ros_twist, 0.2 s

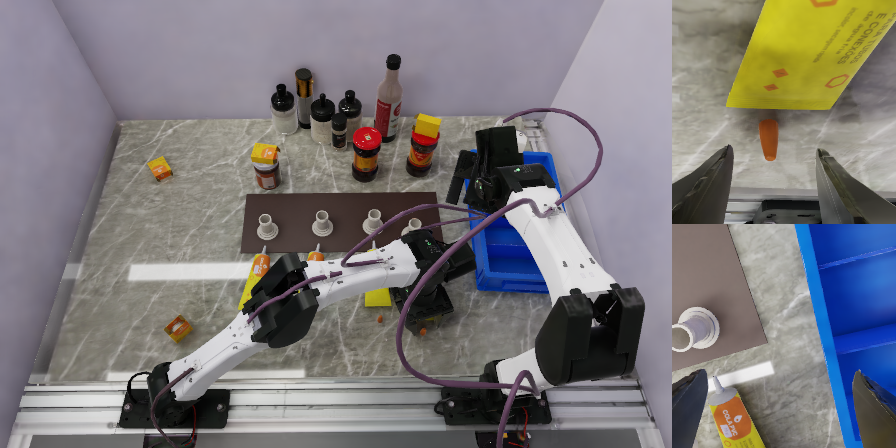R 354 -288 179, 59 -16 -79, -31 -95 -3, 80. L 156 -181 31, 2 -9 -100, 28 -96 9, 48. Camera -181 1 957, 53 -1 -85, -1 -100 0

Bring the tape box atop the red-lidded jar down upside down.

right_twist: {linear: {x: 0.213, y: 0.081, z: 0.048}, angular: {x: -0.39, y: -0.95, z: -0.02}}
right_gripper: {position: 0.080}
left_twist: {linear: {x: 0.045, y: 0.042, z: 0.095}, angular: {x: -0.13, y: -0.23, z: -0.04}}
left_gripper: {position: 0.048}
